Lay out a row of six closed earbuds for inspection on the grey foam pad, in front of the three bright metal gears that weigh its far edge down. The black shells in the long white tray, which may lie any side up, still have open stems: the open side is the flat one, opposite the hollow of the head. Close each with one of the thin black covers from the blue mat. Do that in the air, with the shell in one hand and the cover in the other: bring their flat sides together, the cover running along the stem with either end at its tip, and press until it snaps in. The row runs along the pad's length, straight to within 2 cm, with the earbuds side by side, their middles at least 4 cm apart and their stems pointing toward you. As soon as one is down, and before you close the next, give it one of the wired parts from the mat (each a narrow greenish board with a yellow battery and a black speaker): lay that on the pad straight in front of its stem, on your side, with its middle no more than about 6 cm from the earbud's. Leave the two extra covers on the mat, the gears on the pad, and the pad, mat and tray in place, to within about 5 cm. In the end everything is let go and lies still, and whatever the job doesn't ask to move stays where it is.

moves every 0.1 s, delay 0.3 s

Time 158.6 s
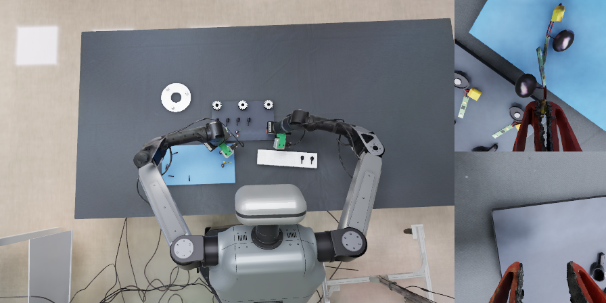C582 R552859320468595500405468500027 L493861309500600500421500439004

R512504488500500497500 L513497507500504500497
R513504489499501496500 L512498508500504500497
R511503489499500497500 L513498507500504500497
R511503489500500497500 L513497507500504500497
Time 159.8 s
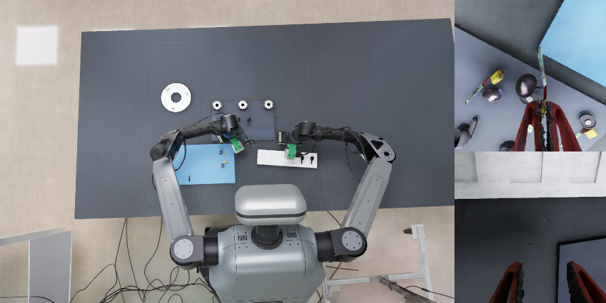C582 R565860310480598501402480503028 L506861316500600500412499453004

R512504488500500497500 L513497507500504500497
R511504488499500497500 L514497507501504500497
R512503488 L513497507501504500497
R511503489500500497500 L513497507500504500497
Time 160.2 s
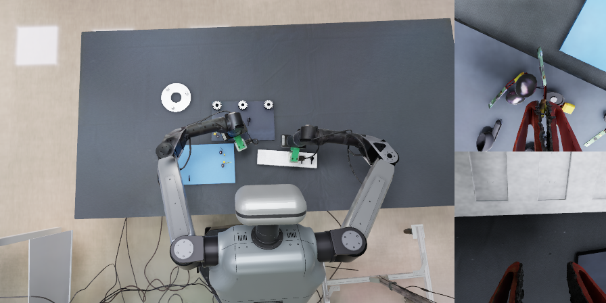C582 R570861307484599501401484503027 L510862318499600500409499458004

R513503488500501497500 L513498507500504500497
R511503488499501497500 L514498507501504500497
R512503488499501497500 L513499506501504500497
R510503490500500497500 L512500506500504500497
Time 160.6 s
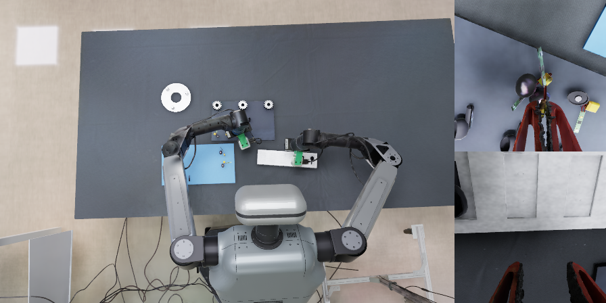C582 R574861303488599501401488504028 L515862321499600500407499464004

R507503492 L508500505
R506503492 L506500503
R507502492500500499500 L504500502500501500497
R508502491499501498500 L503500502
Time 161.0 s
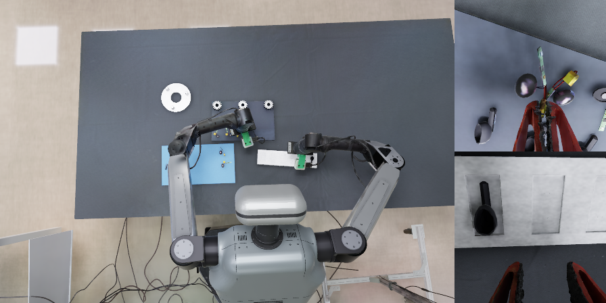C582 R578862300492600501400492505028 L519862323499600500405499468004

R505502494 L502499501
R504503494500500499500 L502499501500501500497
R505503493 L502500502
R504502494 L502500502
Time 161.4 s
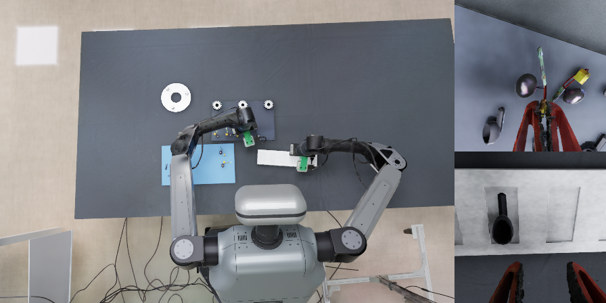C582 R581862298494600501400494505028 L520863323499600500405499469004

R503502496499500499500 L502500501500501500497
R503502496 L503501501
R502502495500500499500 L503501501500501499497
R503502495 L503502500
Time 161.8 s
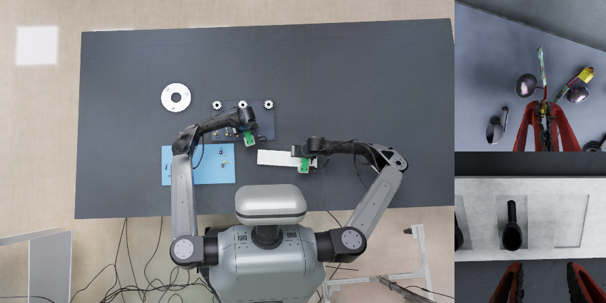C582 R582862297495600501400495505028 L521863324499600500404499471004

R503502494 L502502500500501500497
R503502495500500499500 L502503500
R503502495 L503503500500501500497
R502502495 L502503501
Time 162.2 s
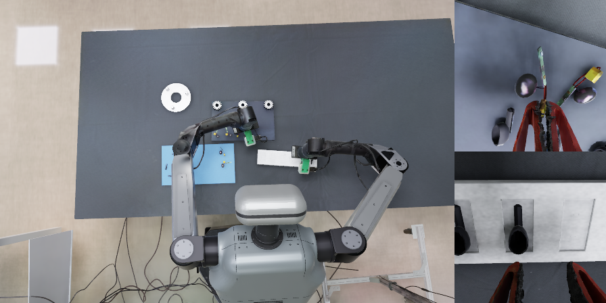C582 R583862296496600501400496505028 L522863324500600500404500472004

R502502496 L501501500
R502502496499500499500 L501501500500501500497
R502502496 L502502501
R501502496 L501502501
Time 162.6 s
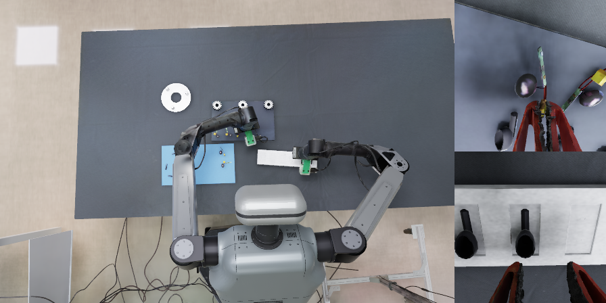C582 R584862295497600502400497506028 L522864325500600500404500473004

R501502495 L501502500
R503502495500500499500 L501502500
R502502496 L501502500
R501502496 L501502500
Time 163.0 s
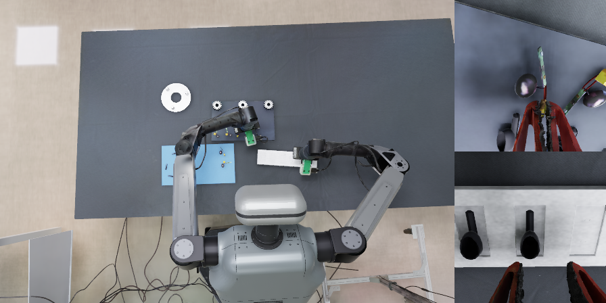C582 R585862295498600501400498505028 L523865325500600500404500474004

R502502495 L501503500
R503502495499500499500 L501503500
R503502495 L501503500
R502502496 L501502500
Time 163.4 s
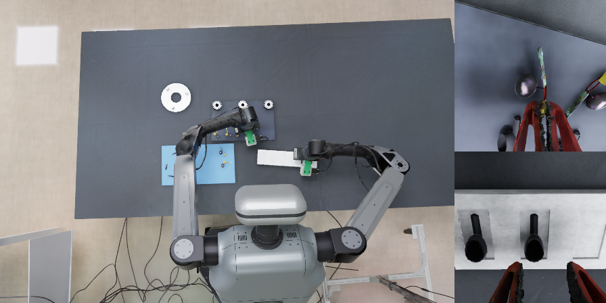C582 R586862294498600502400498505028 L523866325500600500404500474004

R501502496
R500502497
R500501497
R500501497
